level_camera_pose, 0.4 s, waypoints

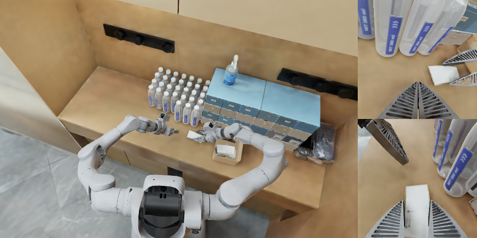R 156 1318 713, -60 74 30, 44 0 90, 52. L 28 1300 735, 60 75 29, 74 -38 -55, 0. Camera 1351, 2 84 54, 100 -3 0
R539830428440574530544500590052 L507825434560575529574462445000

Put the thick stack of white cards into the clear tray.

R563803415437574524535499594049
